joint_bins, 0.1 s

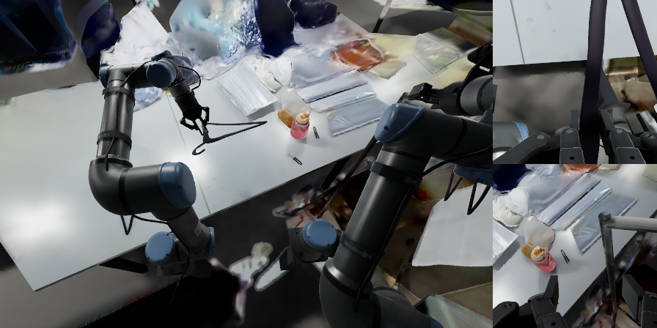R joints -118 -55 -85 -85 100 4, 233 -536 669, 69 -19 -70, -42 -89 -18, 60. L joints -86 -98 -75 -124 72 -13, 430 124 382, -42 -34 -84, 38 -91 17, 21. Camera -181 -19 1086, 52 -3 -85, -8 -100 -1

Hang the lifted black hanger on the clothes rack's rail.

128 128 128 128 128 128 174 123 124 137 123 122 114 0
